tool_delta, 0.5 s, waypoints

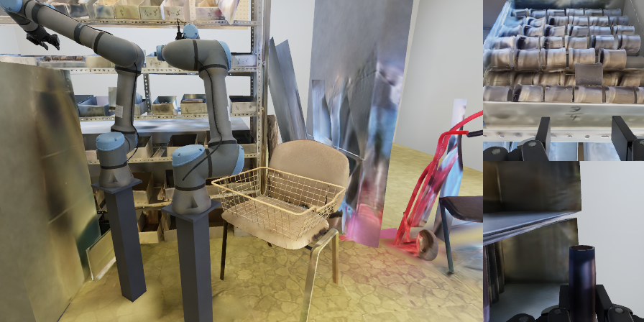R -283 -211 1735, -9 12 99, -1 -99 11, 22. L -1005 -179 1477, -12 47 88, 99 0 13, 50. Camera 647, 0 29 96, 100 0 0

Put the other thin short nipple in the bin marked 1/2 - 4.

R501448531535500500479 L500500500500500500499
